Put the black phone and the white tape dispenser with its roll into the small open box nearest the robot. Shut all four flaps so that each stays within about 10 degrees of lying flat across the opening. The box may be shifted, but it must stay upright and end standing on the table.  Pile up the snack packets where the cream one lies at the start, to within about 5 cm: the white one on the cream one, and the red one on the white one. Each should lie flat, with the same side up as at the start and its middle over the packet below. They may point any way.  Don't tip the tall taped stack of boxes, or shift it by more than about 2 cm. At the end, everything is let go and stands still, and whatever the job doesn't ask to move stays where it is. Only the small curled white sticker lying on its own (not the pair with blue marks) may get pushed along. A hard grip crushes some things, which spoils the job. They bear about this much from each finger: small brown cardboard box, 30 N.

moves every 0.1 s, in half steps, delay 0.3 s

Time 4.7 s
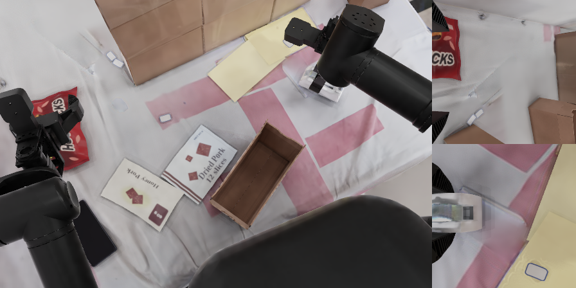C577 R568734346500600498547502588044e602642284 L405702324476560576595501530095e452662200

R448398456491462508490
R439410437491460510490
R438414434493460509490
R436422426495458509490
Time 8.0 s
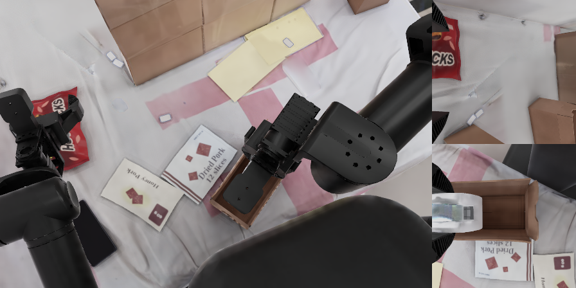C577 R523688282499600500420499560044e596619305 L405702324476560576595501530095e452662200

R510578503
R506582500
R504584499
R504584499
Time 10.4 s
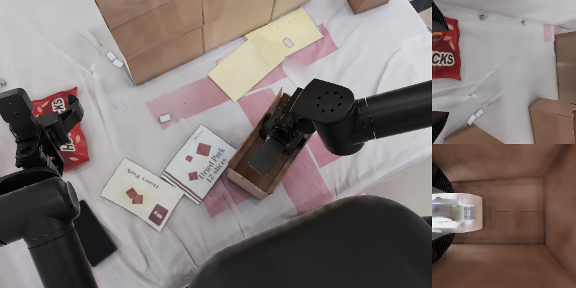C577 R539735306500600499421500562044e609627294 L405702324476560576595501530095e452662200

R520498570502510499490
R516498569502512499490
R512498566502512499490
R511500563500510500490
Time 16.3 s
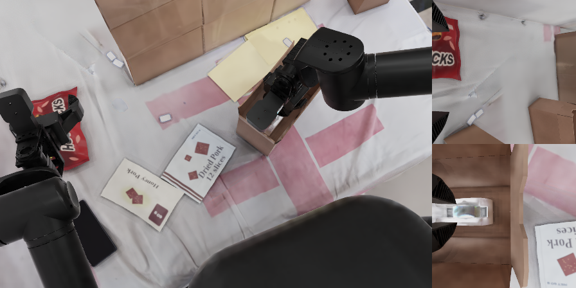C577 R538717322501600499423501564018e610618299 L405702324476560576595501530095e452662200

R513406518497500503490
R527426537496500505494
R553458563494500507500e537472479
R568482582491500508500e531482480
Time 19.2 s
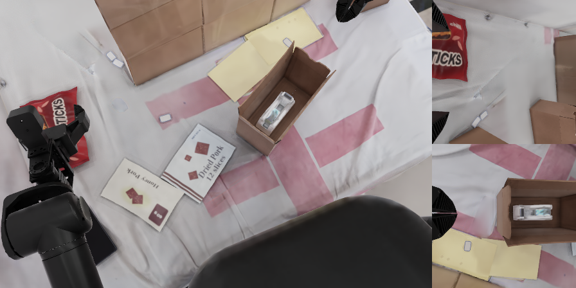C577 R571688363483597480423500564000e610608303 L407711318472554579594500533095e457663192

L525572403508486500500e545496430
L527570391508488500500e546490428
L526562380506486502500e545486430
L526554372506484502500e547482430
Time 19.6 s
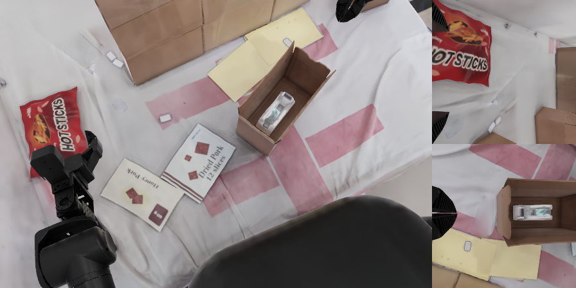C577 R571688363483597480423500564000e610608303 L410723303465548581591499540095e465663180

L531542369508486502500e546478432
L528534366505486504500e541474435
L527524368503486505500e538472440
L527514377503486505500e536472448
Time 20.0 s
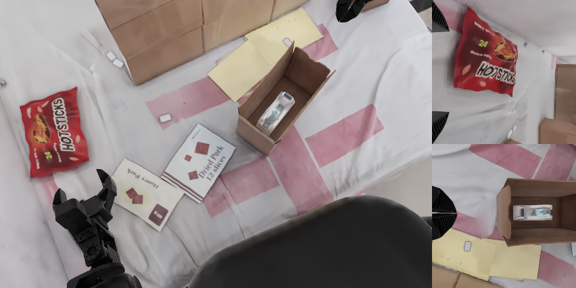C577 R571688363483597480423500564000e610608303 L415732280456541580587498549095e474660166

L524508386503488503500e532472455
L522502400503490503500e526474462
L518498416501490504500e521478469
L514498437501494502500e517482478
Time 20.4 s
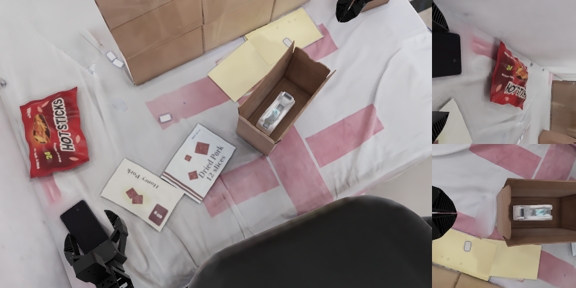C577 R571688363483597480423500564000e610608303 L420734256447536577582499557095e480655156

L510500463e510490488
L502502484e504496495
hold
hold
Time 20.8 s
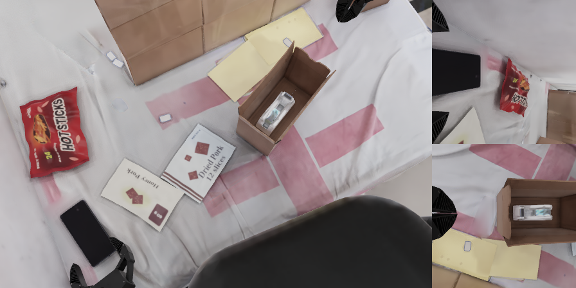C577 R571688363483597480423500564000e610608303 L422733243443534575580500560095e484651151

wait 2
L500500500500498500488
L500500500500498500488
L500500500500500500489
L500500500500500500494
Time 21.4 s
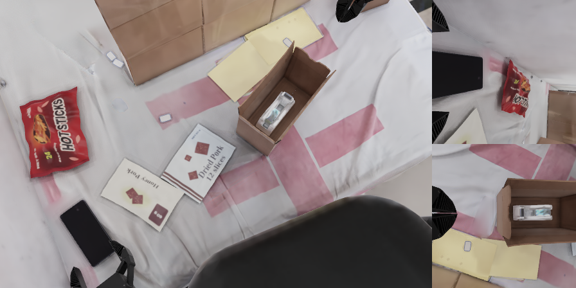C577 R571688363483597480423500564000e610608303 L423734242443534575580500561094e484651150

hold
hold
hold
hold
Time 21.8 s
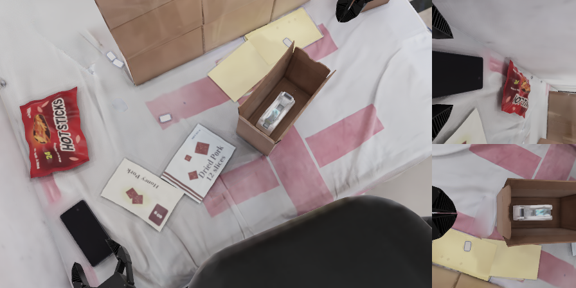C577 R571688363483597480423500564000e610608303 L423734242443534575579500561083e484651151

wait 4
L500506500e498504506
L501520502501498502500e490514520
L504536509e483526539
L506544514504498501500e478532550
L501536511e476528549
L500524508501500502500e482518532
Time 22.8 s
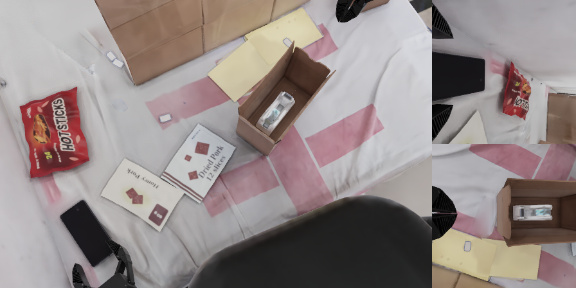C577 R571688363483597480423500564000e610608303 L423737242442533574579500562083e483654154

L499510504e491508516
L499504502
hold
hold
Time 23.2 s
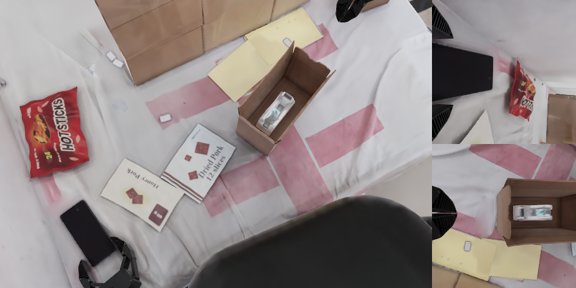C577 R571688363483597480423500564000e610608303 L423742244440531574578500563083e480657160

hold
L499498502500500500493
L499500502500500500493
L500500500500500500494
hold
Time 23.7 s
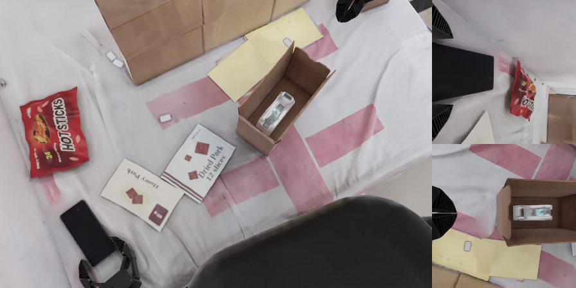C577 R571688363483597480423500564000e610608303 L423742244440531574578500563082e480658161

hold
hold
hold
L500500500500500500481
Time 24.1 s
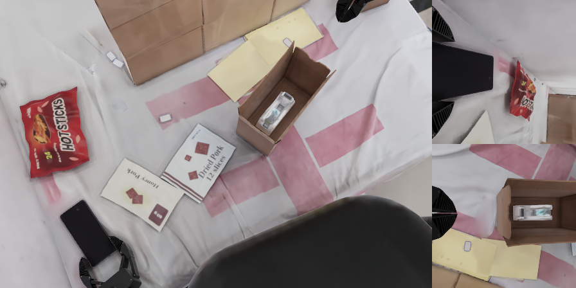C577 R571688363483597480423500564000e610608303 L423742244440531574578500563077e479658161

L500502500500500500481
L500502500500500500485
L500500500500500500485
L500500500498500499485
L500502500
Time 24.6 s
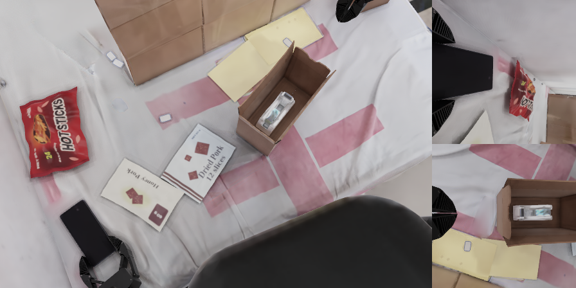C577 R571688363483596480423500564000e610608303 L423742244440530574578500563073e479658161

L501500498
hold
hold
hold
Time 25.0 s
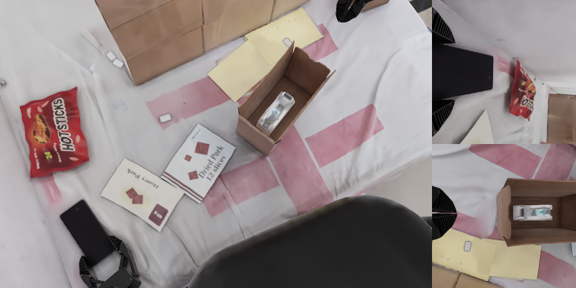C577 R571688363483596480423500564000e610608303 L423742244440531574578500563073e480658161

hold
L498496508502500501490e499502504
L494478529510496501490e492506512
L489454561518492501490e484510520
L488428594529490502490e475514530
L487408611535488502490e468518539
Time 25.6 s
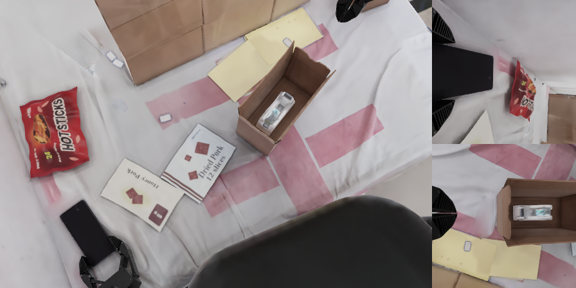C577 R571688363483596480423500564000e610608303 L422742245439530573577499564073e478658162

L492400614538486498490e463518543
L500398610540486493490e460516545
L510404603537486486490e457514548
L515416592535486481490e455510549
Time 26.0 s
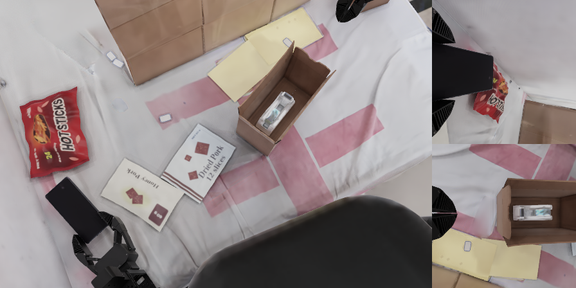C577 R571688363483596480423500564000e610608303 L419726263431515571569485571073e473661168

L523430579529488477490e452508551
L528448562524488476490e453504549
L532464549518490474490e453502547
L533482537510494474490e455498541
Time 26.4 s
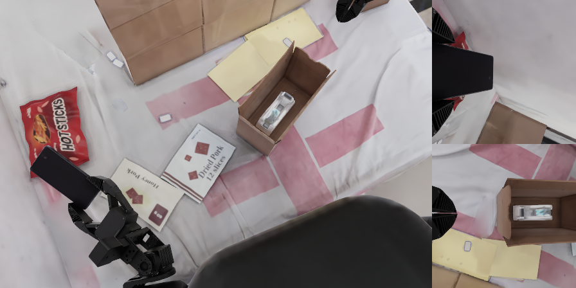C577 R571688363483596480423500564000e610608303 L420712278423511563555461573073e464663177

L533492524505496476490e459496536
L529500515502496480490e464496531
L524506509499496483490e471496527
L517504505499498487490e477496521
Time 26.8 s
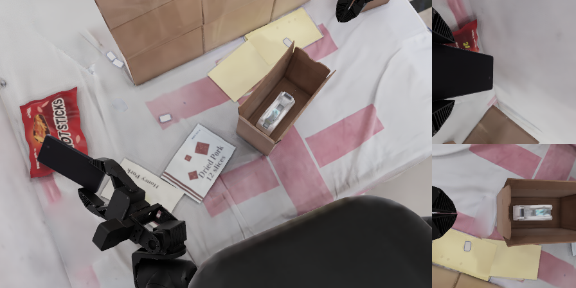C577 R571688363483596480423500564000e610608303 L426710284421522558540447575073e456663185

L510500503500500492490e485496510
L503496505e493498504
L500494506
L500494506
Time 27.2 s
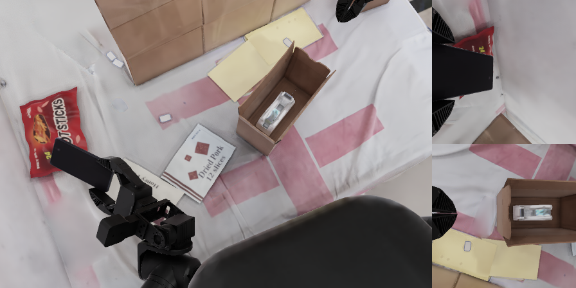C577 R571688363483596480423500564000e610608303 L429712283423532555533445577073e451662189

L501494504
L501494504
L501496504
L499496502
hold
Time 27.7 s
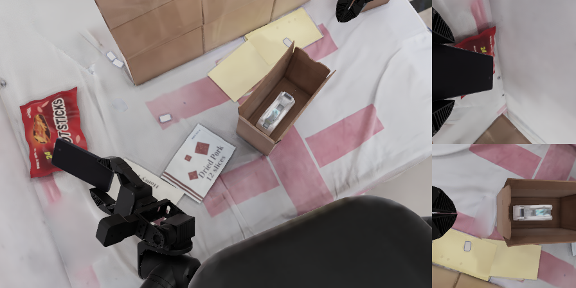C577 R571688363483596480423500564000e610608303 L430712284423532555532445577073e451662189

hold
hold
hold
L511498505498504508490
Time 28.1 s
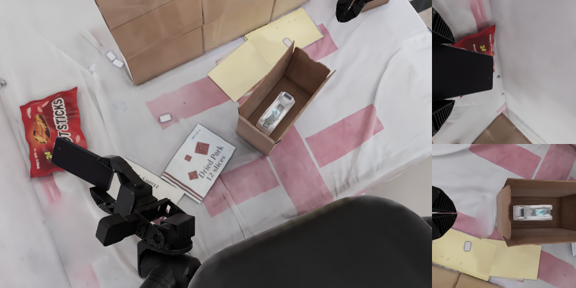C577 R571688363483596480423500564000e610608303 L430711284423531556533444576073e451662189

L522496510496506513490
L561490528491518516490
L590480540486528519490
L609472548483534516490
L613470549482536513490
L613464549482538513490e492498498
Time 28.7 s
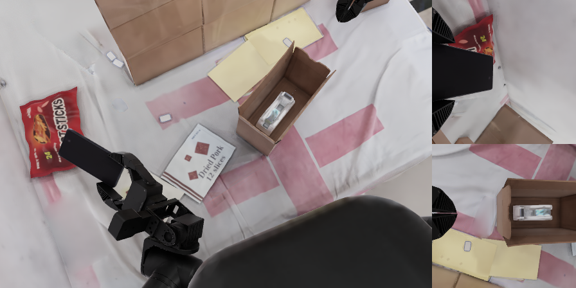C577 R571688363483596480423500564000e610608303 L440709289427525563549454575073e451662190

L614462547482538513490e494498498
L611460542483538510490
L611458542481540509490
L611454542480542511490
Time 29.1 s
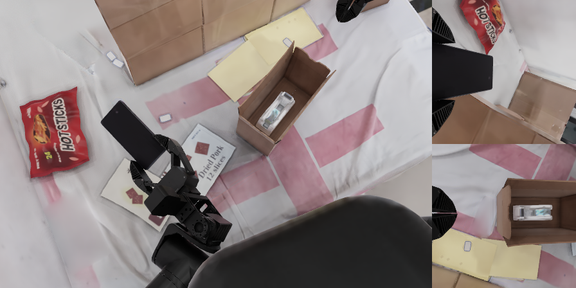C577 R571688363483596480423500564000e610608303 L464703299443529577571471564073e449662192

L609450541482544512490
L606452538483544510490e488492542
L604450538481544509490e494490550
L602448535479546509490
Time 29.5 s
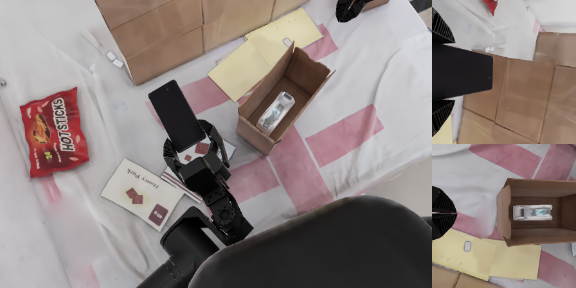C577 R571688363483596480423500564000e610608303 L486695307465538586589486543073e446660198

L599442539483546510490
L593444537483548510490
L592448535481548507490
L580450533481548509490
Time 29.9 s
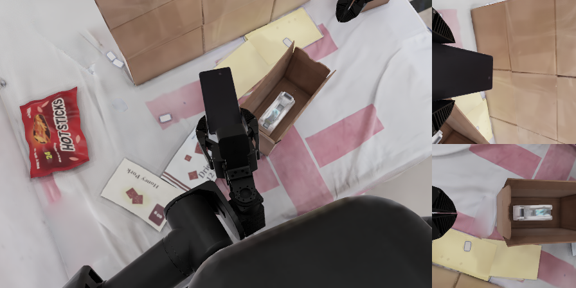C577 R571688363483596480423500564000e610608303 L507688313491551585599498512073e444657211

L575454530481550509490
L561462526481552509490
L554466524479552509490e495412605
L534478520481546507490e489410588
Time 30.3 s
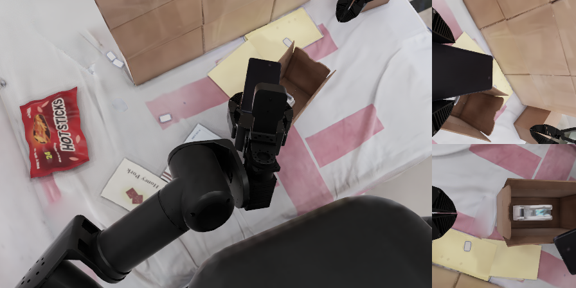C577 R571688363483596480423500564000e610608303 L526681318518565574597503474073e444648230

L518486518487540509490
L504500507490526507490
L505498505493516502490
L504500501498508501490
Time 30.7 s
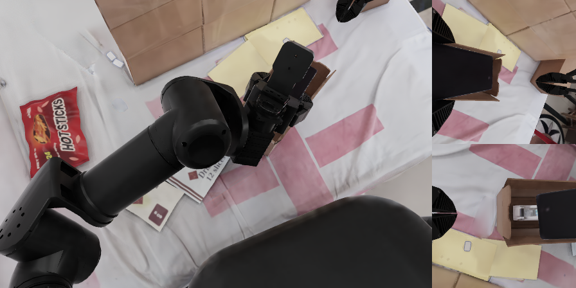C577 R571688363483596480423500564000e610608303 L535677320537576554582501443073e444634246

Le496486507
L505500497e496490505
hold
hold
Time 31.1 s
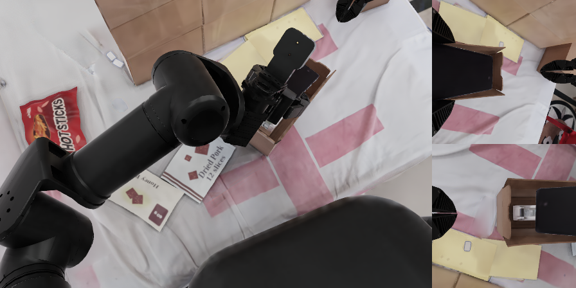C577 R571688363483596480423500564000e610608303 L535677321539578549577501437073e443629250

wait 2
L500508500
L499518502
L496540501
L493556502
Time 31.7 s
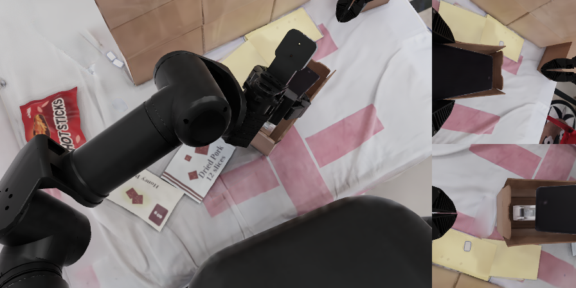C577 R571688363483596480423500564000e610608303 L535677321539577549577501437073e443628250

L494564500495498503490
L496562499493498504490e509498505
L502560499492500506490e518494511
L502560501491502508490
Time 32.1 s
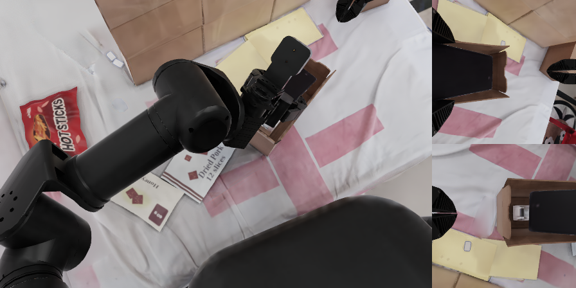C577 R571688363483596480423500564000e610608303 L534687322539578549578501437073e443630249

L501552502494500507490
L501544502
L502538499
L504538495
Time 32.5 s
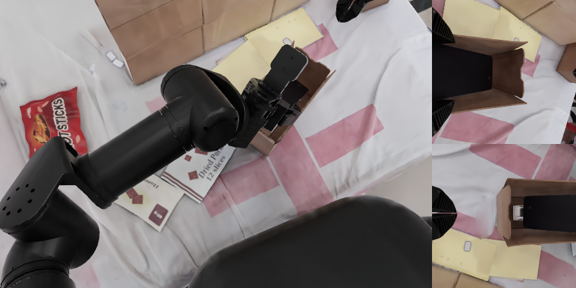C577 R571688363483596480423500564000e610608303 L534698322535582545578501437073e446630250

L501536496
L503534497
L503534497
L503532497
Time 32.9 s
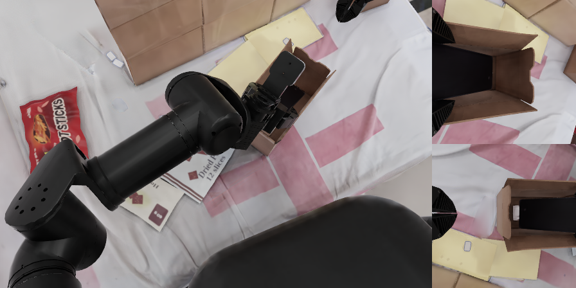C577 R571688363483596480423500564000e610608303 L534705322535582545578501437073e448632250

L501524496
L501516496
L503508497
L503506497
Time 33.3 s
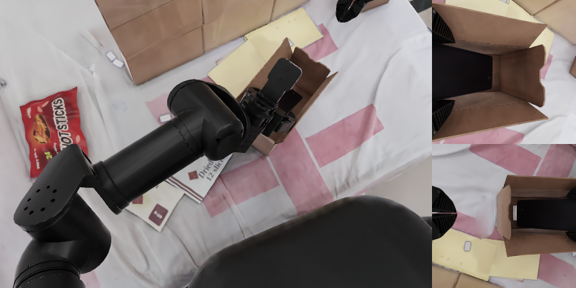C577 R571688363483596480423500564000e610608303 L534711322535582545578501437073e449634249

L502504499
hold
hold
hold
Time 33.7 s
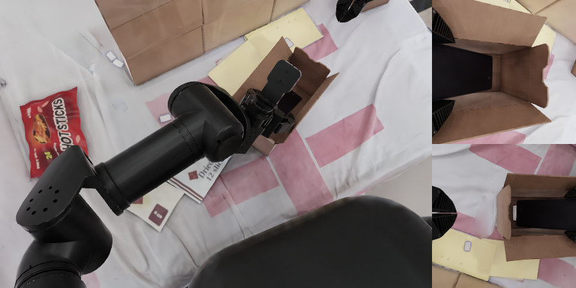C577 R571688363483596480423500564000e610608303 L534712322535582545578501437073e450634249

hold
hold
hold
hold
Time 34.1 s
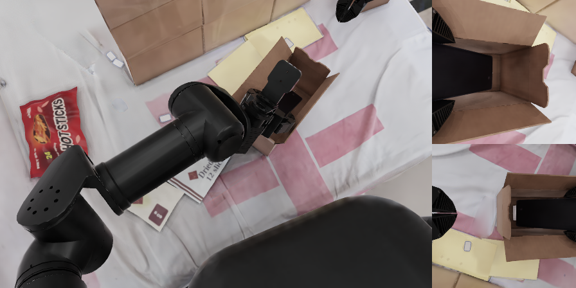C577 R571688363483596480423500564000e610608303 L534712322535582545578501437073e450634249

L501496498498502499514
L501494498498502499506
L498492501
L498490501
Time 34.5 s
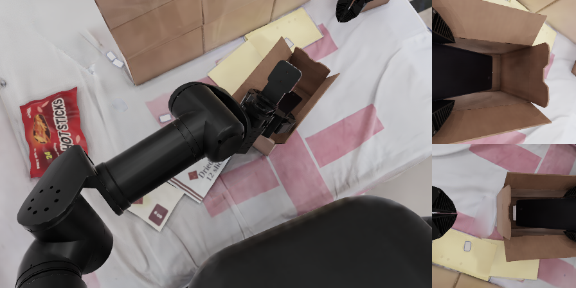C577 R571688363483596480423500564000e610608303 L535712322535583544578500437074e450634249

L498484501
L498478501
L494460500
L490444497
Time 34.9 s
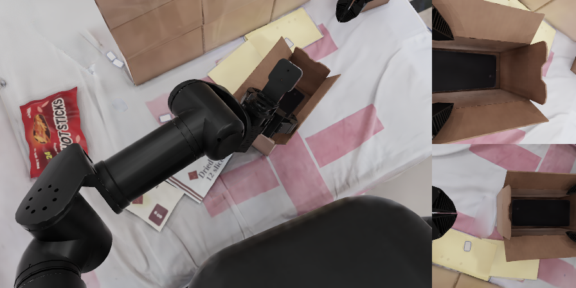C577 R571688363483596480423500564000e610608303 L535710322536583543577500436079e449633249

L485424494
L482412484
L480426488
L486444492
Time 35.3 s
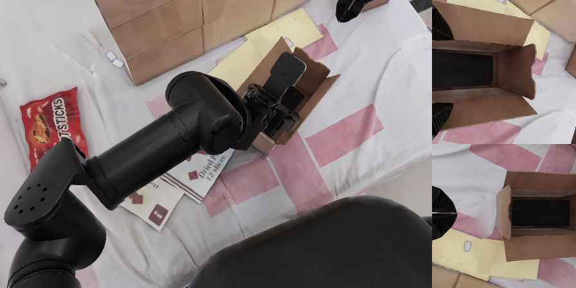C577 R571688363483596480423500564000e610608303 L534700320536583543577500437079e447631250

L491474495
L496490501
L494500500
L494500500
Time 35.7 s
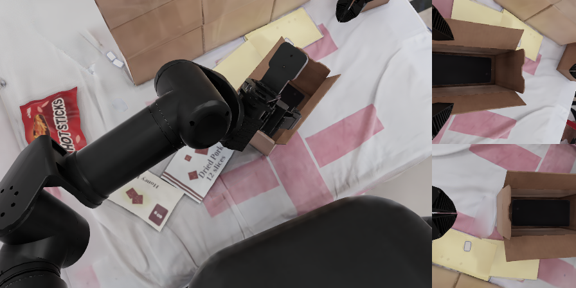C577 R571688363483596480423500564000e610608303 L532688318536582544577500436079e443628250

L494500500
hold
hold
hold
